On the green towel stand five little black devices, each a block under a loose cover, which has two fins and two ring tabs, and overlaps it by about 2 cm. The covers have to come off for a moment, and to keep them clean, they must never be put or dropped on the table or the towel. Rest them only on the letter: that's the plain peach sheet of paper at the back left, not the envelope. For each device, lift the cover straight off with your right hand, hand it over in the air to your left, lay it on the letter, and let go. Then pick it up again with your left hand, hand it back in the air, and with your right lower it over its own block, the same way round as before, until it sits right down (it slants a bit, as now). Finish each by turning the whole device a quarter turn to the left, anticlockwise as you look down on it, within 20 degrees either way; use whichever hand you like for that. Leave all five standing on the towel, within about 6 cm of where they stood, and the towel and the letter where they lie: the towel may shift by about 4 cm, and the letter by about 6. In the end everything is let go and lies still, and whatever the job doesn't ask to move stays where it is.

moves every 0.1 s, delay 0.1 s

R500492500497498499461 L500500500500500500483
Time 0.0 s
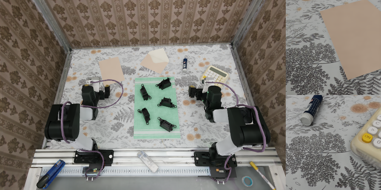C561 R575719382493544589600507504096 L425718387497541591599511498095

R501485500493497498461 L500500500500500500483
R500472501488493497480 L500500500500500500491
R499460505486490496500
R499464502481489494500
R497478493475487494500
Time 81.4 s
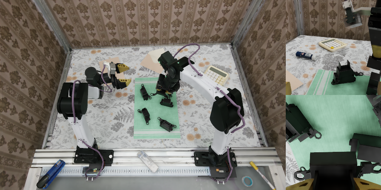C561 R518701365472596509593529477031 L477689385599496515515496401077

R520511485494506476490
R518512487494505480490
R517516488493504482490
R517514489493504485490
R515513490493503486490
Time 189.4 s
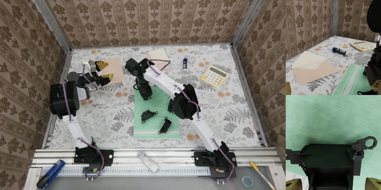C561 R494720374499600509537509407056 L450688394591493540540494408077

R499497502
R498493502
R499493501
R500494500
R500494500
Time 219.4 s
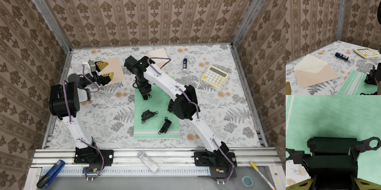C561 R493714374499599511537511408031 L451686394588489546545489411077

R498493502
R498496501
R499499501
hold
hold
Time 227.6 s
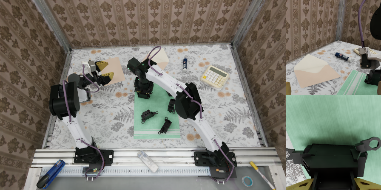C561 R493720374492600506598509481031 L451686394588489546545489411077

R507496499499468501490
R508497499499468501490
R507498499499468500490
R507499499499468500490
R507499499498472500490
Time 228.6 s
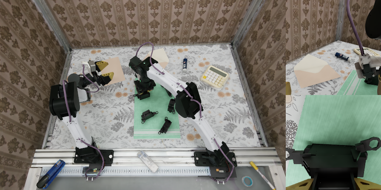C561 R494720374490599501592509537031 L451686394588489546545489411077

R506499500498497500490
R506499501
R505499501
R503499501
hold
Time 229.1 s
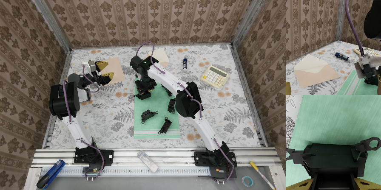C561 R495720374490599499591510540031 L451686394588489546545489411077

hold
hold
hold
R499499500501500501529
R499499500501500501529
R499499500501500501525
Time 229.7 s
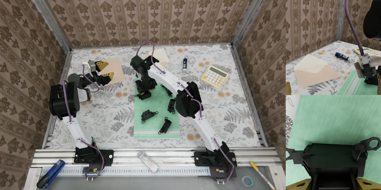C561 R495720374490600499591509540046 L451686394588489546545489411077

hold
hold
R498498501
R498496502
R497486503503500503500
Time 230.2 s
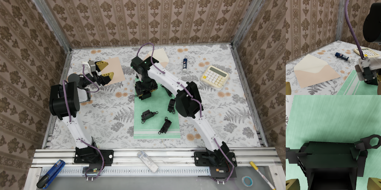C561 R496721373492600497591509540060 L451686394588489546545489411077

R497477503505500504500
R497460503508500507500
R496443504511500510500
R497431502513500511500
R498428502513500512500
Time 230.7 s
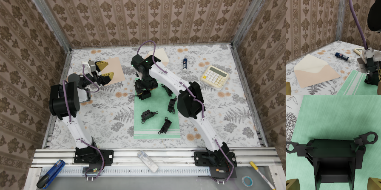C561 R496717373489599500591510540060 L451686394588489546545489411077

R500437500512500510500
R500445499510500509500
R501456498508500507500
R501463498507500506500
R500471499506500505500
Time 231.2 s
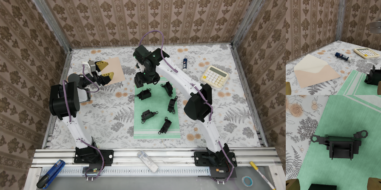C561 R496697373478597512590515542060 L451686394588489546545489411077

R500477499505500504500
R499482500504500503500
R499486500503500503500
R499487500503500502500
R499486500503500502500
R499487500503500502500
R500487501503500502500
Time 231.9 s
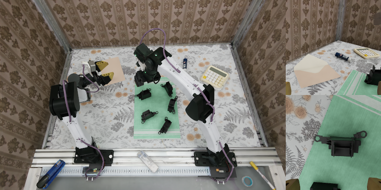C561 R496693373476596515589516542060 L451686394588489546545489411077

R500489501502500502500
R499493502
R499497501
hold
R501504499
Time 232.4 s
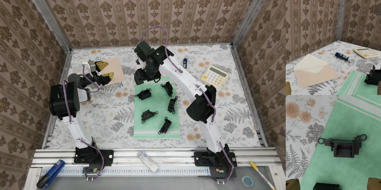C561 R495689374473595518589517543060 L451686394588489546545489411077

R501504499
R501504499
R501504499
R501504499
R500504499
R500504499
R500503499
R500503500
R500503500
R500503500
R499503500
R499503500
R500503500
R500502500
R500503500
R500503500
R500503500
R500502500
R500503500
R500502500
R499502500
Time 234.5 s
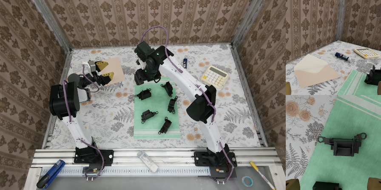C561 R496689373474595517589517543060 L451686394588489546545489411077

hold
hold
hold
hold
hold
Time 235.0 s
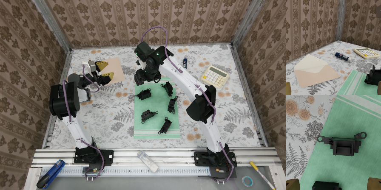C561 R496690373474595516589517543060 L451686394588489546545489411077

done
